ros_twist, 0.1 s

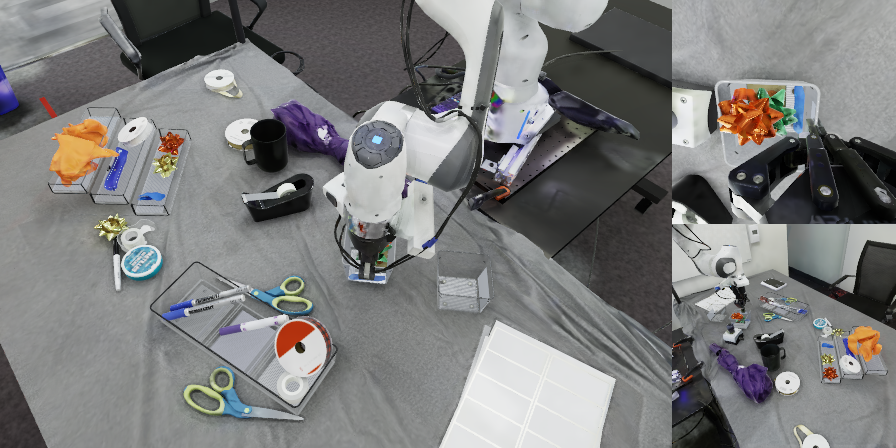R 521 117 73, -8 -6 -100, 71 69 -10, 3. Camera 898 481 852, -40 -48 -78, -77 64 0

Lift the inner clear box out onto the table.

twist: {linear: {x: 0.000, y: 0.000, z: 0.000}, angular: {x: -0.02, y: 0.01, z: -0.01}}
gripper: {position: 0.002}
